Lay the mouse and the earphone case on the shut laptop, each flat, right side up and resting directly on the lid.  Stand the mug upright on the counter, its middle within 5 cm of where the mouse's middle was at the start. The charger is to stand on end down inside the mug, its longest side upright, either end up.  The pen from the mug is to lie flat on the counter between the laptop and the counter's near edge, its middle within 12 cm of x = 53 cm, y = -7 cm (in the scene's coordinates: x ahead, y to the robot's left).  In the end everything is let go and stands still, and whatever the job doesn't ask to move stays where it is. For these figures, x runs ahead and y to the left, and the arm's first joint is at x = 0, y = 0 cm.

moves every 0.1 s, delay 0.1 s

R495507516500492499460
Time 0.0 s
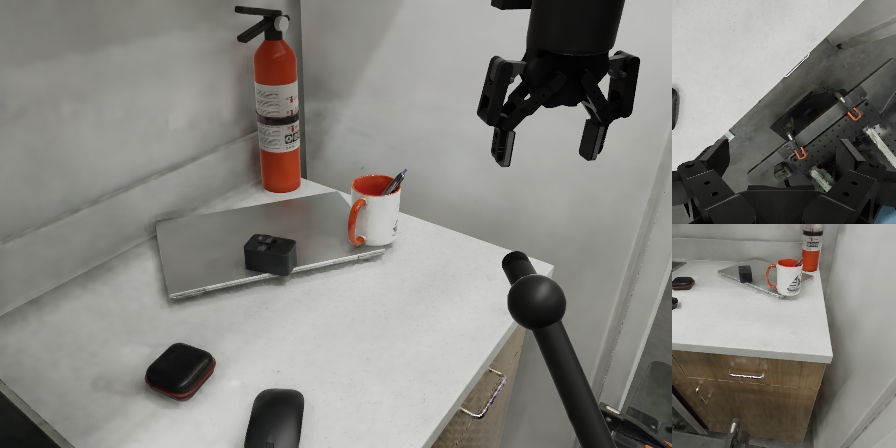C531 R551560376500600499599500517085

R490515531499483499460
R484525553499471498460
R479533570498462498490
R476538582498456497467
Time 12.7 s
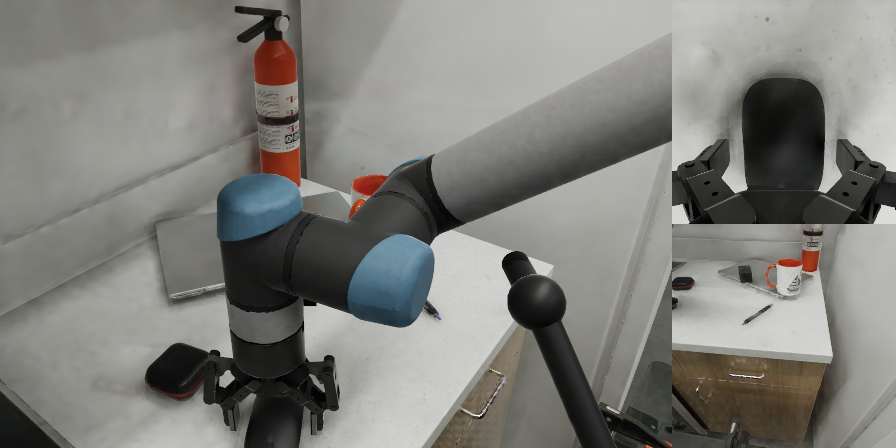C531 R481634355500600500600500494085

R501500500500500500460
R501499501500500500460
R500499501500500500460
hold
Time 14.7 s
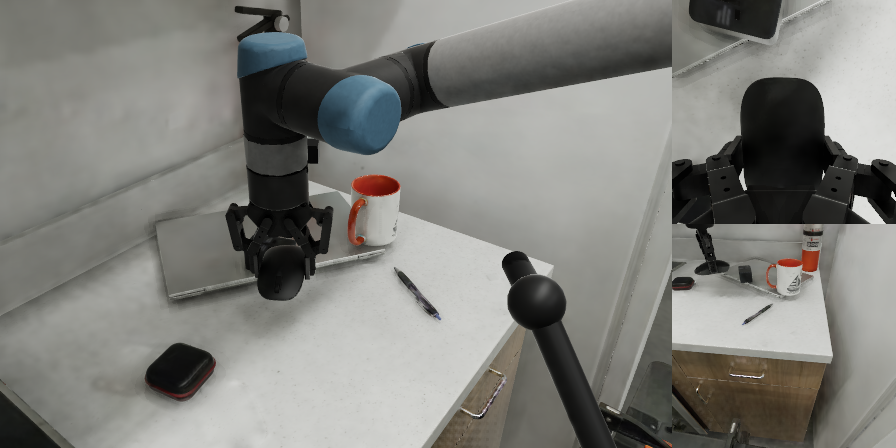C531 R480612410500600500600500494058

R496496617
R497502617
R497506616
R497517614
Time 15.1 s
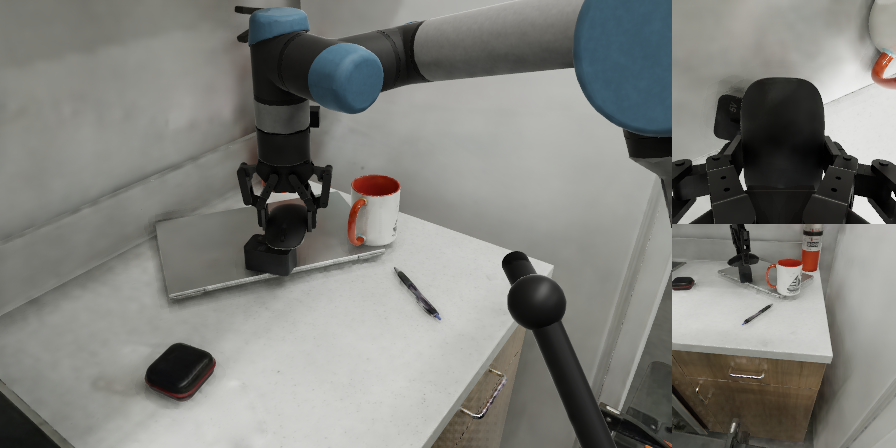C531 R480612438500600500600500494058

R497526611
R498540585
R499551560
R500547535
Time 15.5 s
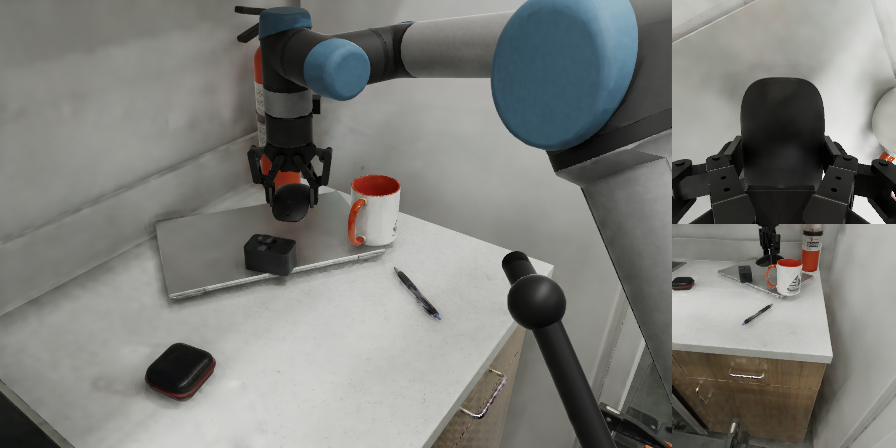C531 R480619461500600500600500494058

R500540519
R500527510
R501516505
R501509503
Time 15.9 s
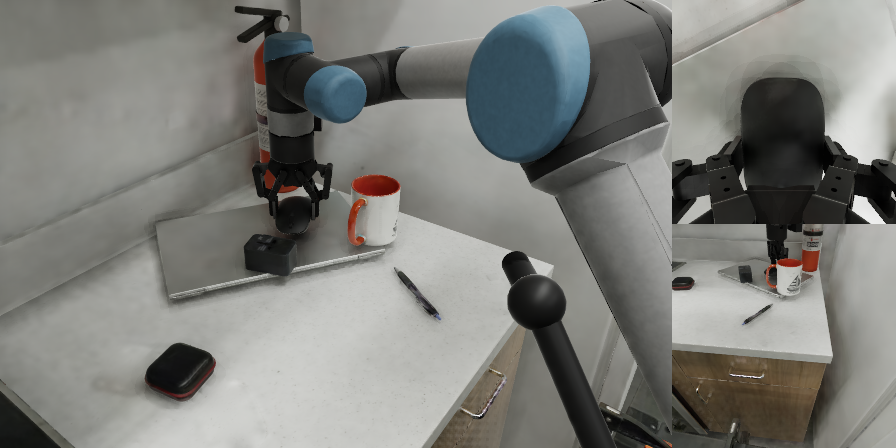C531 R480628466500600500600500494058

R501505502
R501503502
R501502502
R501501501
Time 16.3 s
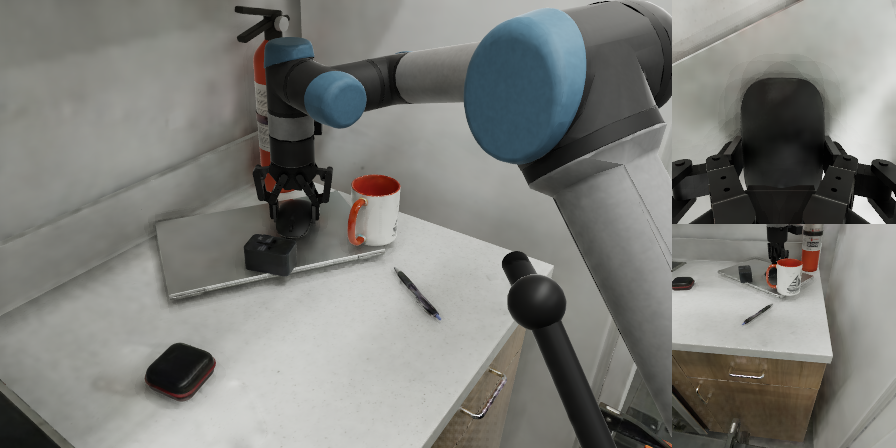C531 R480629466500600500600500494058

hold
hold
R500500500500500500520
R500500501500500500520
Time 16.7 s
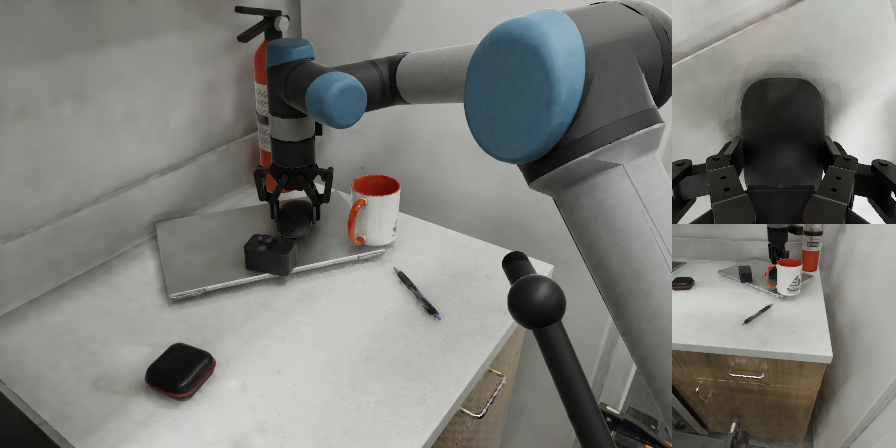C531 R481629466500600500600500494058

R500500500500500500520
R500500500500500500520
R499499500500500500517
hold
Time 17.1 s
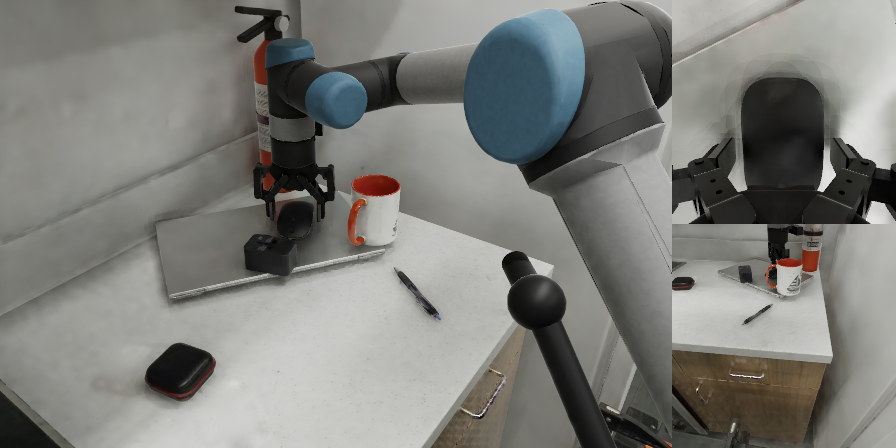C531 R481629466500600500600500494078

hold
hold
R500484500
R500468500
R506447497500498500500
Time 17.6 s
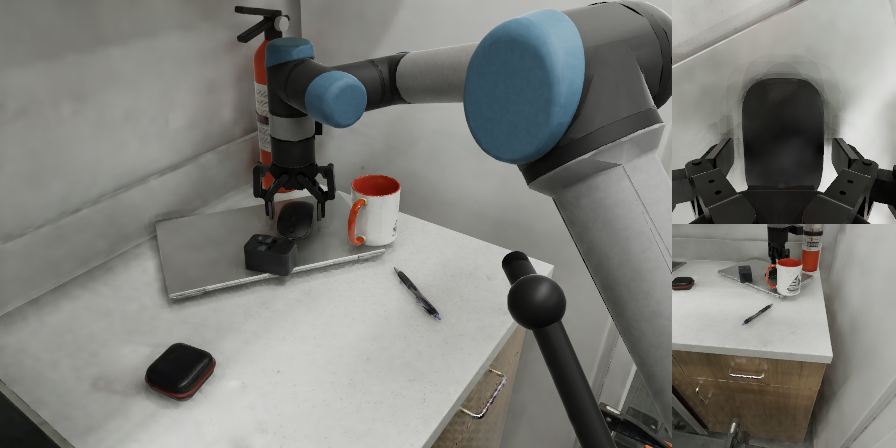C531 R481628466500600500600500494078

R513428494500496500500
R528421487501492500500
R541419482501488500500
R557435475501484500500
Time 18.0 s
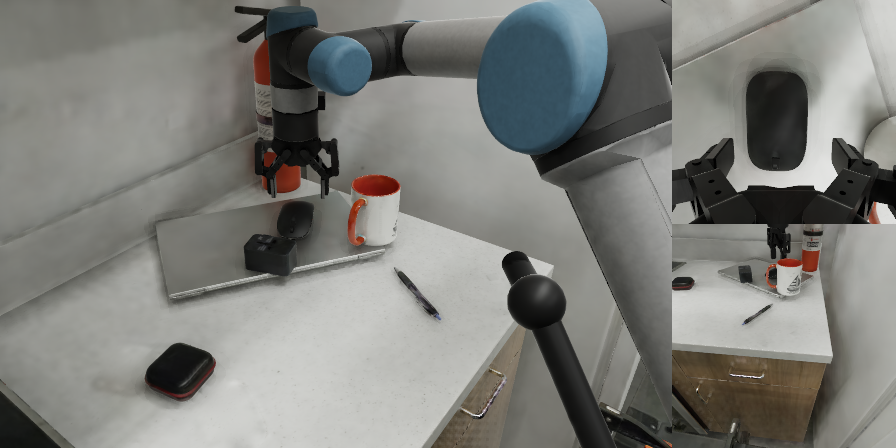C531 R484612464500600499600500498078

R569452470500480500500
R566472471500481500500
R560487473500483500500
R542494481500488500500
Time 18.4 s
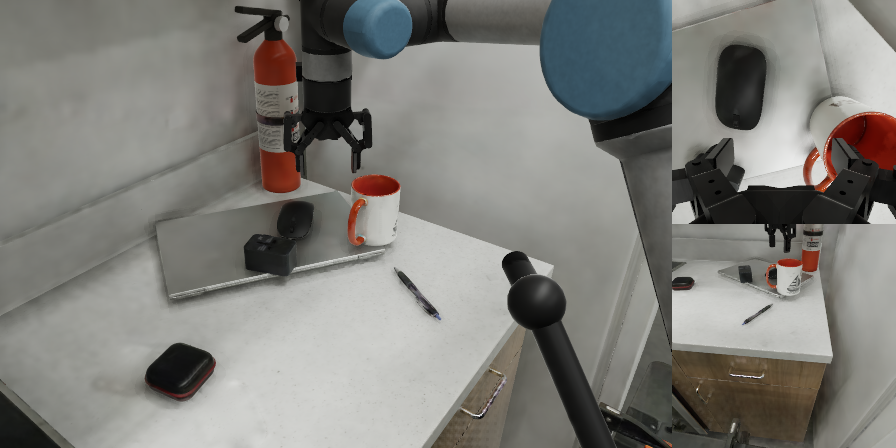C531 R499602457500600499599500513078

R527498487501493500500
R515498493501496501500
R508498496
R505498498
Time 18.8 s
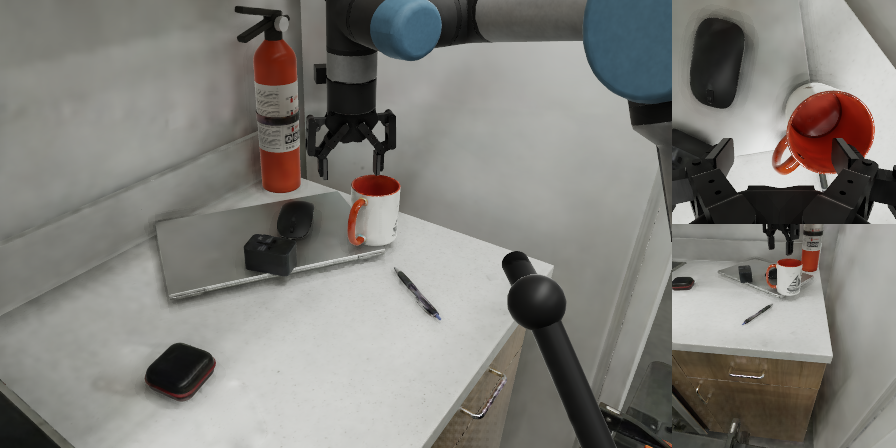C531 R505602454500600499598500519078

R503497499
R502497500
R501498500
hold
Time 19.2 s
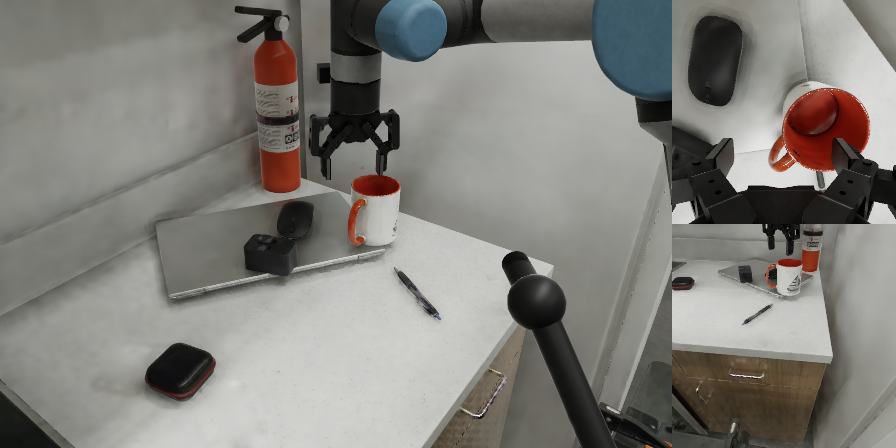C531 R506601454500600500598500520078

hold
hold
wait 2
R499507504500500499460
R498514507500500499460
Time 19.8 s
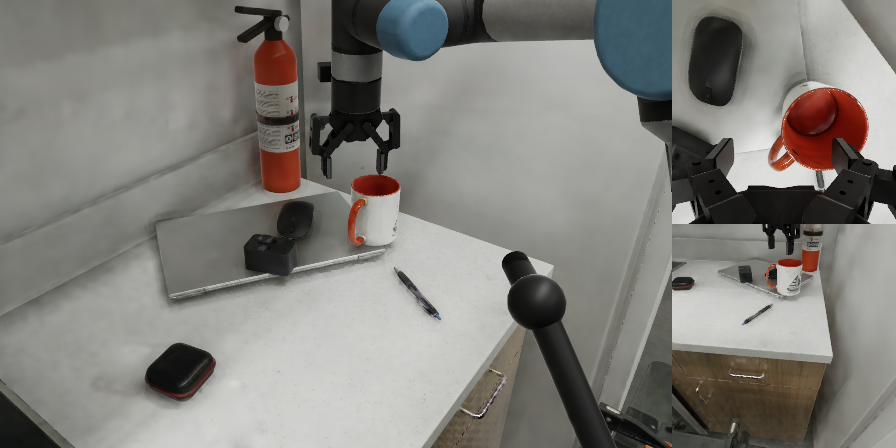C531 R506601454500600500598500520078

R499522507500500499460
R499528506
R499530504500500500471
R500530502499500500485
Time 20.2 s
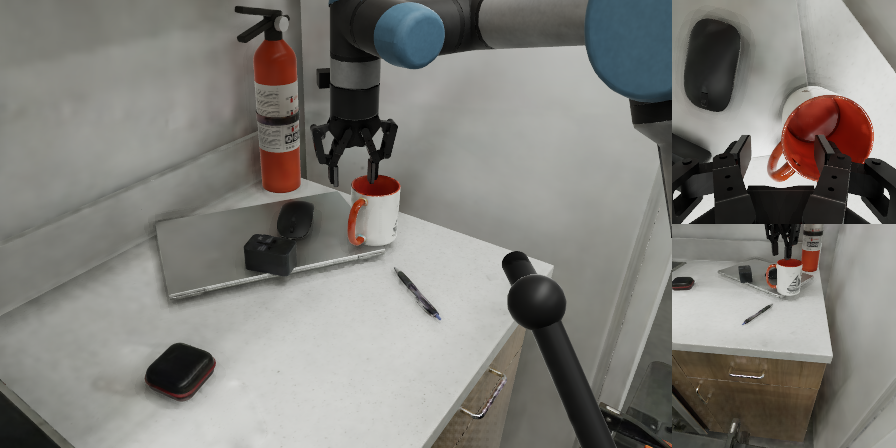C531 R506606455500600500598500520038

R500524501
R501517501
R501512500
R501508500
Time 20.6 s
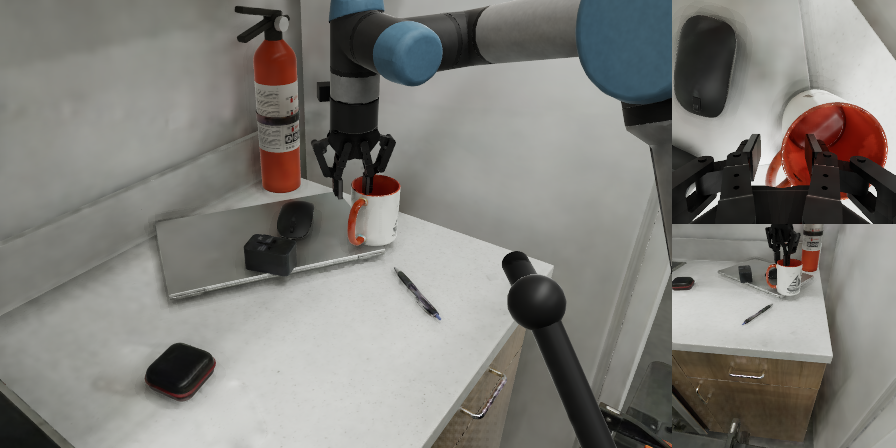C531 R506610456500600500598500519036

R500506500
R500505500
R500504500
R500503500
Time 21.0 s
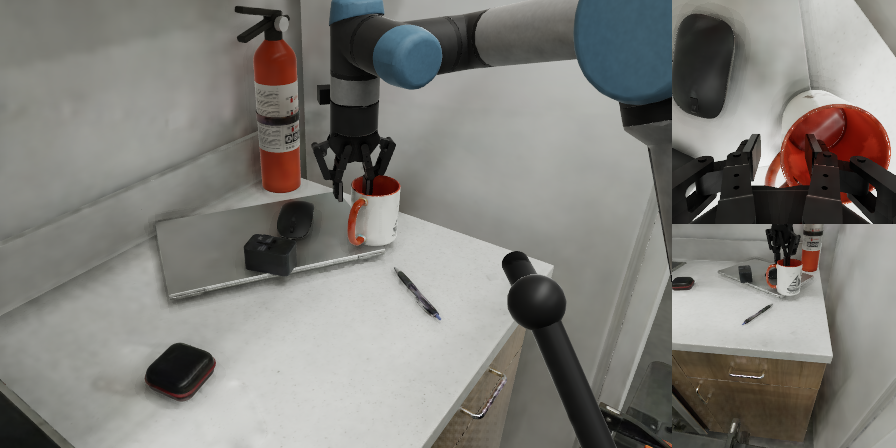C531 R506611456500600500598500519036

hold
hold
hold
R500499500501500500463
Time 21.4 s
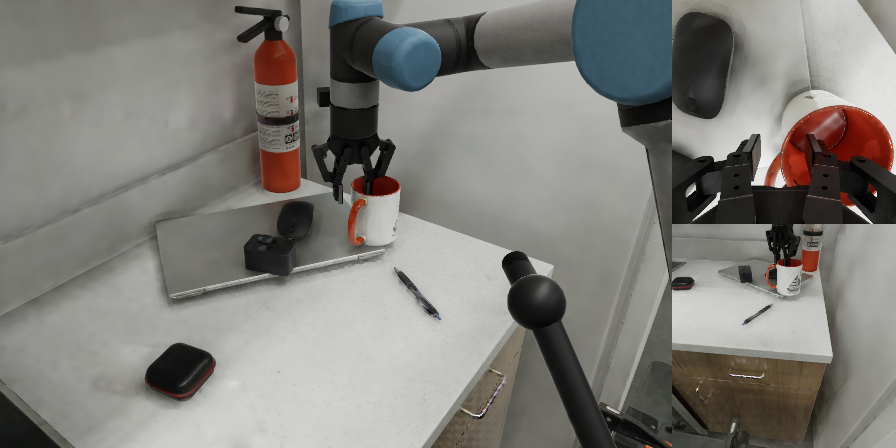C531 R506612456500600499598500520036

R500499501501500500463
R500499501501500500463
hold
R500498500500500500476
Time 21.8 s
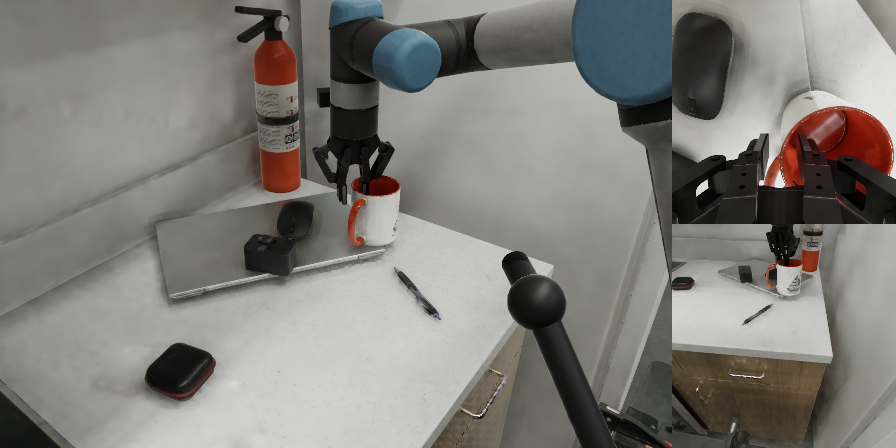C531 R506612456500600500598500520010

R500498500500500500490
R500498500500500500495
R500498500500500500495
R500498500500500500495
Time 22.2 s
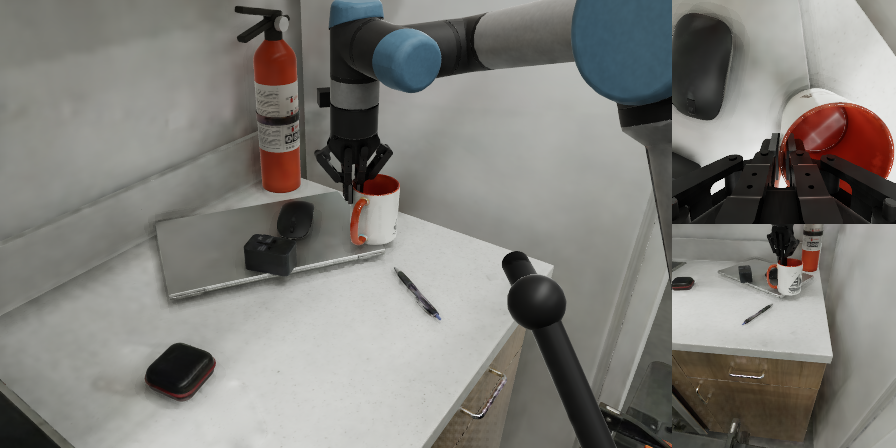C531 R506612456500600500598500520005

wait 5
R497489490
R494479480500499500495
R488478457500497500495
R482481435500495500495
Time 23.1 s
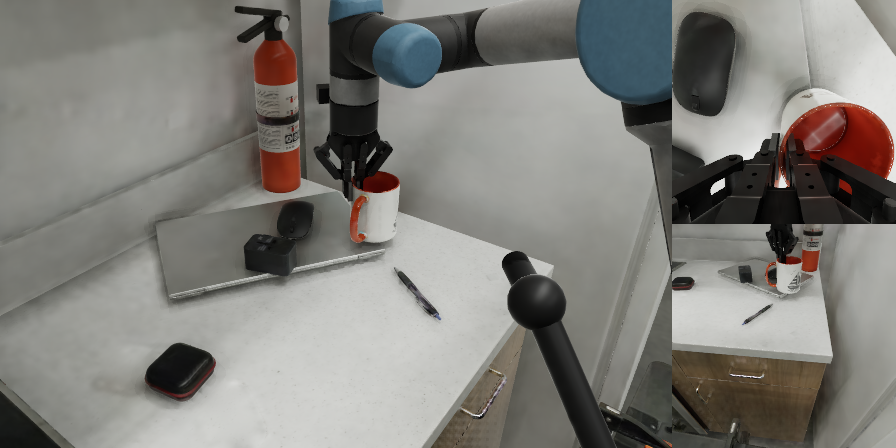C531 R505608453500600500598500520005

R477488418500494500495
R474493407500493500495
R473498402500493500495
R473500399500493500495
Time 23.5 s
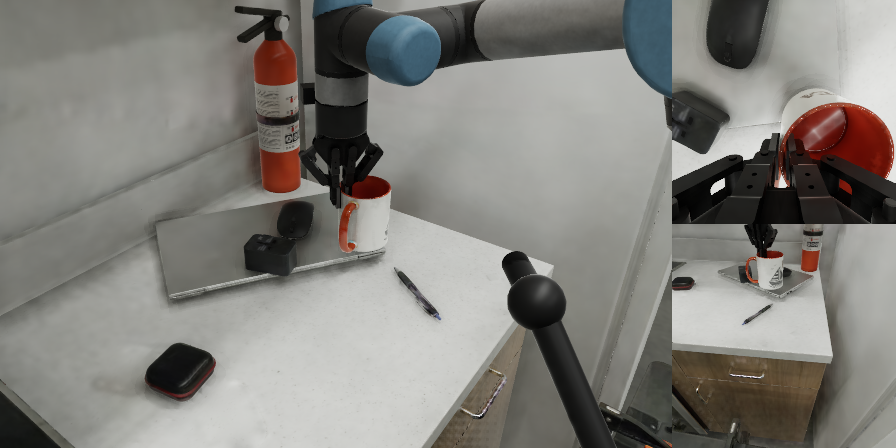C531 R499605434500600500597500525005

R473502398500493500495
R473504398499493500495
R473505398499493500495
R473507398499493500495
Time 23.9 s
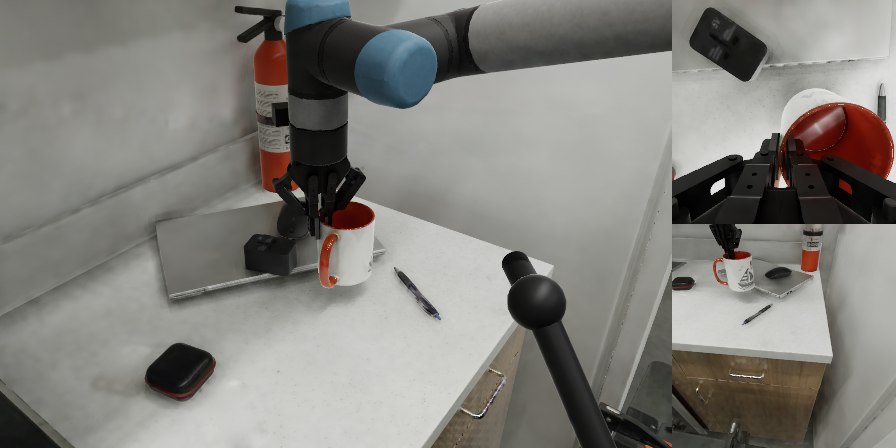C531 R491605411500600500595500530005

R473508398500492500495
R473509397500492500495
R473511397500492500495
R473512397500493499495
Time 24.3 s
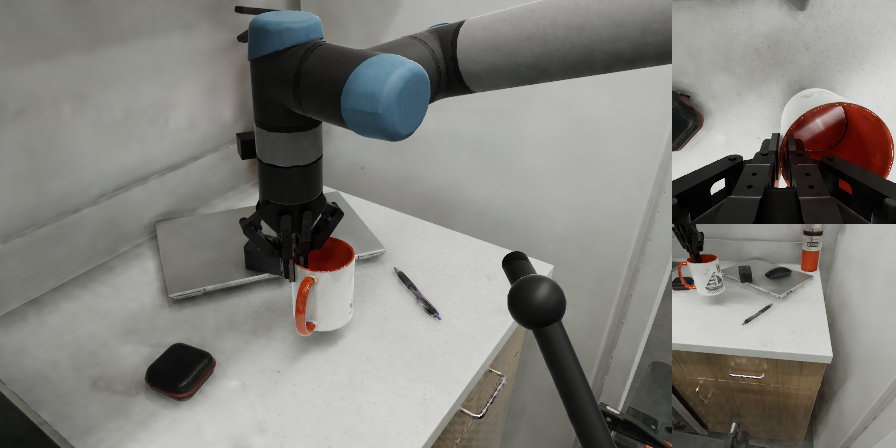C531 R483606387500600500593500536005

R473515398500493499495
R474517399500493499495
R478522415500494500495
R483529431500495500495
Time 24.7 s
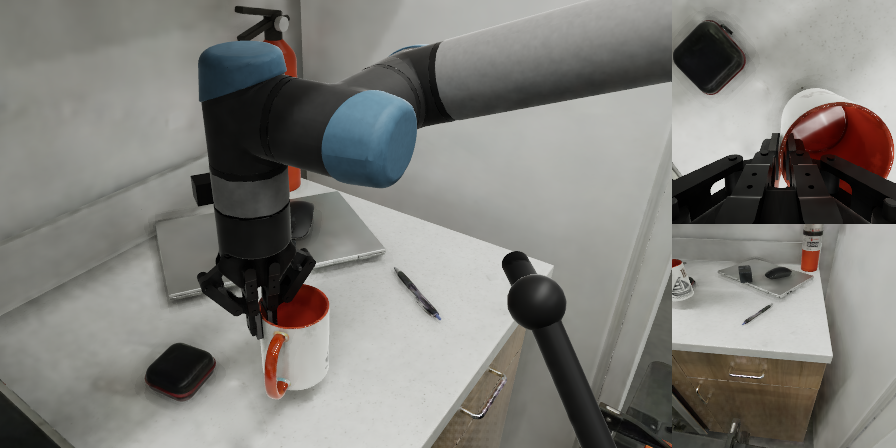C531 R476608364500600500591500541005

R489529453500496500495
R494529471
R498522483
R500516491
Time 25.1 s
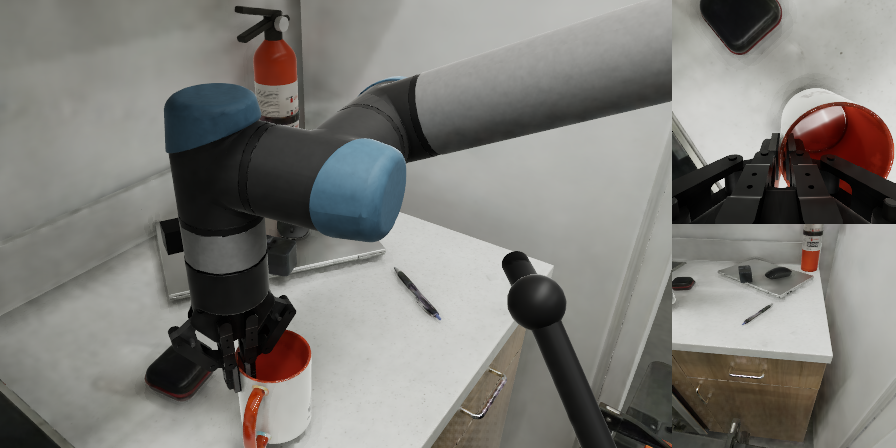C531 R472614353499600501590501544005

R500512495
R501509497
R501507498
R501506498
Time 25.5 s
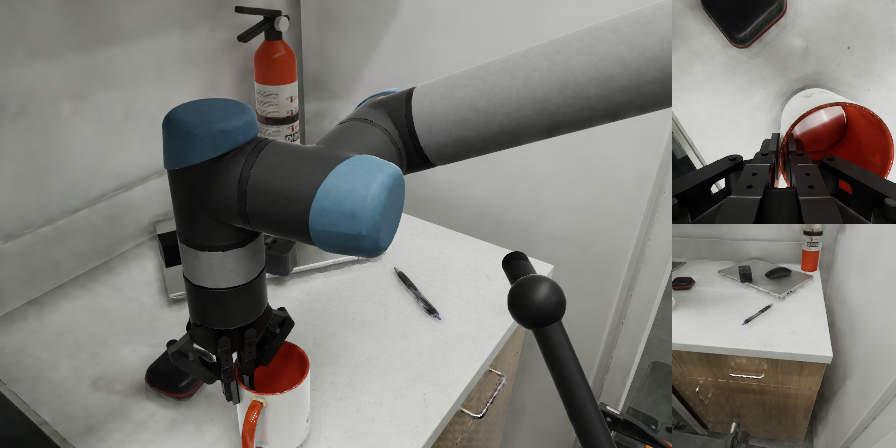C531 R472616352499600500590501544005

R501504499
R500502499
hold
hold
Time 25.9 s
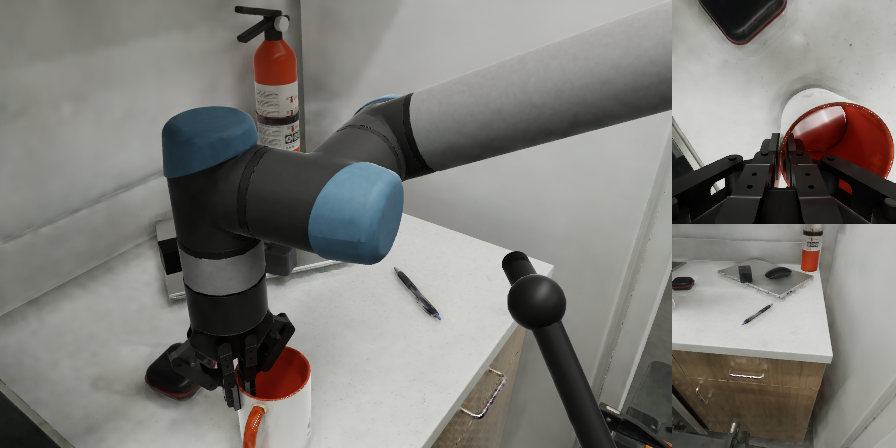C531 R472617352500600500590500544005

hold
R500499501500500500531
R500499501500500500531
R500499501500500500531
